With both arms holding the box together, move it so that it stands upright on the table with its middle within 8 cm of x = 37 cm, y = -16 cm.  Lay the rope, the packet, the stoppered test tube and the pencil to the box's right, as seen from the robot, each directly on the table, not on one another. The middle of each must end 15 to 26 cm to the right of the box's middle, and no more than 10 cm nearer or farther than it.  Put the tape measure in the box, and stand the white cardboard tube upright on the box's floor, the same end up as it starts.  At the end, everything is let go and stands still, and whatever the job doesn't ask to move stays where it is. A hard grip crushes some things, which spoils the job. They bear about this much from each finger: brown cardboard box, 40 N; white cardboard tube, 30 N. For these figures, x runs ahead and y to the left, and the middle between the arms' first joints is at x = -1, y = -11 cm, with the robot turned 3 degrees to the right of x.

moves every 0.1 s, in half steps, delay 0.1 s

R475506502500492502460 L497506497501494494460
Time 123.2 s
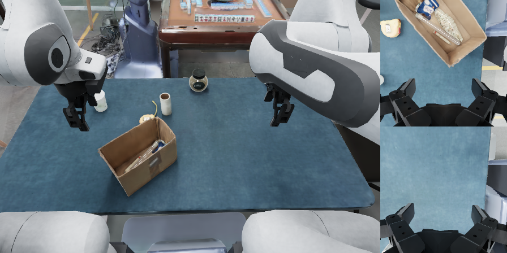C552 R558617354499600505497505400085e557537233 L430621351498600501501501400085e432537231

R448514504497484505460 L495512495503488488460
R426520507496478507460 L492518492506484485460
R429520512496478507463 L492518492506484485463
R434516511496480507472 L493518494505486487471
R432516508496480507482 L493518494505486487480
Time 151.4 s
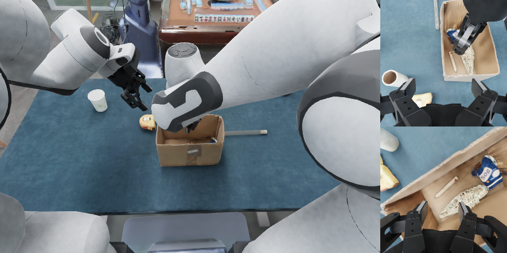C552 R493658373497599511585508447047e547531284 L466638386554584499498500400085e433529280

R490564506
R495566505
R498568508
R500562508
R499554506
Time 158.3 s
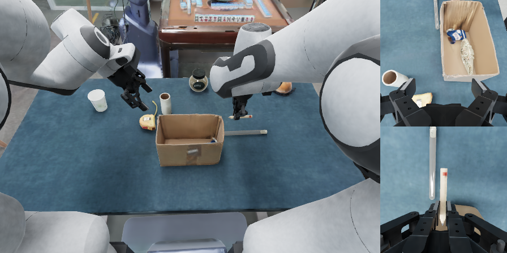C552 R544655382503600500507500400009e555530282 L466638386554584499498500400085e433529280

R505564503
R498570501
R500572500
R500568502
R501564502
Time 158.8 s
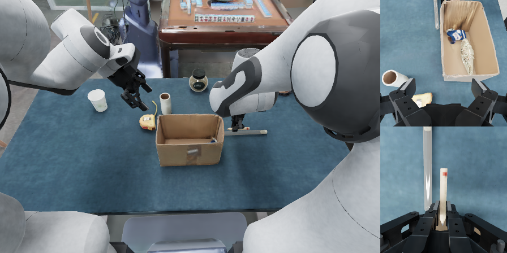C552 R545672383504600501506500400009e553533295 L466638386554584499498500400085e433529280

R501542502
R501532502
R501526502
R502536500
R501534502
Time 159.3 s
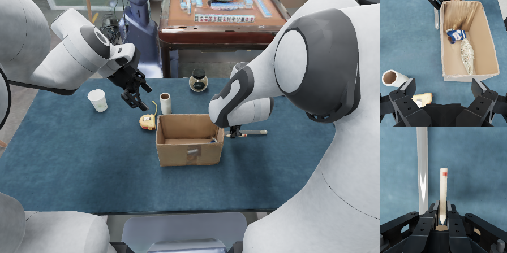C552 R545683382504600501506501400009e552536304 L466638386554584499498500400085e433529280

R501522504
R501508502
R502510500
R502512500
R500518500
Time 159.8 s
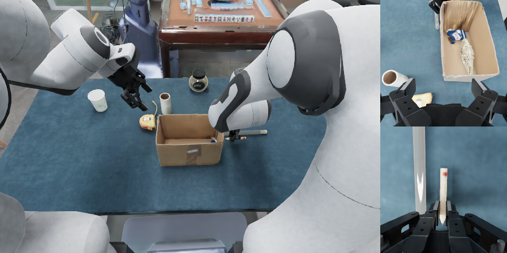C552 R545688383504600501506501400009e552539308 L466638386554584499498500400085e433529280

R500516502
R501514502
R501508502
R502504500
hold
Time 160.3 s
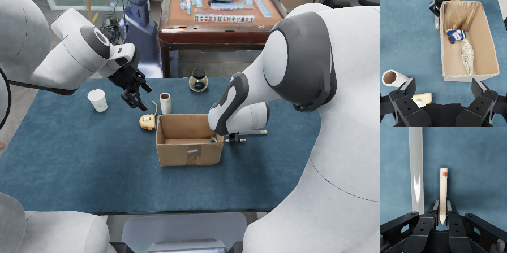C552 R545691383504600501506501400009e551540311 L466638386554584499498500400085e433529280

hold
hold
R500500502500500500514
R500498500500500500511
R500476500500500500511
R500454500
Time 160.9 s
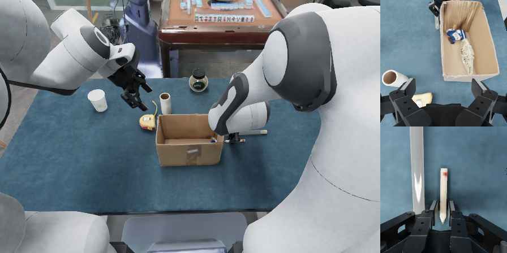C552 R545691383504600501506501400019e551540310 L466638386554584499498500400085e433529280

R500424498
R499416496
R495406495500498502500
R493400494500496502500
R476404488498482501500
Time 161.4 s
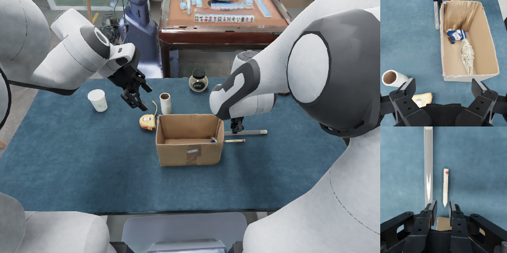C552 R545670383504600502507502400020e553533295 L466638386554584499498500400085e433529280

R459414482498472501500
R445438480498468501500
R446454479500466502500
R449468479500466502500
R447472479500466502500
